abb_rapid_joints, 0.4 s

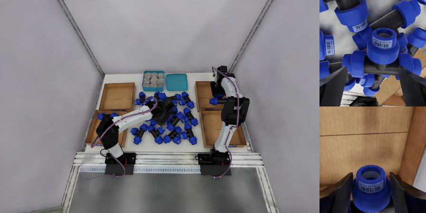R joints -7 119 102 -55 11 -12, 434 -388 96, 28 -20 -94, 4 -97 22, 55. L joints -53 97 77 -51 -13 -99, 237 -10 124, 38 -13 -92, 67 -64 36, 75. Camera -159 -4 981, 49 5 -87, 1 -100 -5
T_ROB_R: MoveAbsJ [-6.6,119.2,102.0,-55.3,10.9,-11.6], vmax, fine, tool0;
T_ROB_R: g_MoveTo 55.2;
T_ROB_L: MoveAbsJ [-53.2,97.4,76.9,-50.5,-13.5,-99.4], vmax, fine, tool0;
T_ROB_L: g_MoveTo 74.9;

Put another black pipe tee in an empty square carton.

T_ROB_R: MoveAbsJ [-6.7,120.2,102.4,-54.2,12.7,-10.7], vmax, fine, tool0;
T_ROB_R: g_MoveTo 14.4;
T_ROB_L: MoveAbsJ [-53.1,97.3,78.9,-50.6,-16.0,-99.4], vmax, fine, tool0;
T_ROB_L: g_MoveTo 75.6;
